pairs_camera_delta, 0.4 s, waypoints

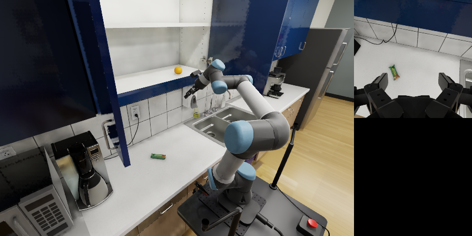R 82 -155 1131, -53 49 69, 56 -41 72, 85. Camera 1158, 0 -87 -50

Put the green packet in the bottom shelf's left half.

position x=-50 y=+143 z=+55 rotation rx=+0.1 ry=-8.2 rz=-4.7
